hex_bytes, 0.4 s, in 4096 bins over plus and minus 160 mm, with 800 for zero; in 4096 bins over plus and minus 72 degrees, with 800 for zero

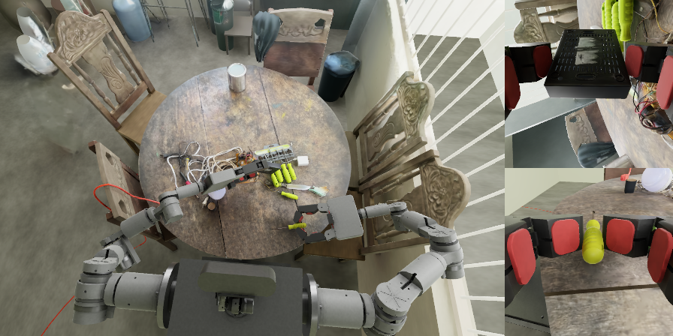R 205 1256 257, -93 34 -13, -13 2 99, 2. L 52 1185 520, 84 34 42, -42 90 9, 74. Camera 1317, 1 91 41, 100 -1 0

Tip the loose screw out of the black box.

80D8098007FE7FD7FEFFF6CF7F680A67D751B06699
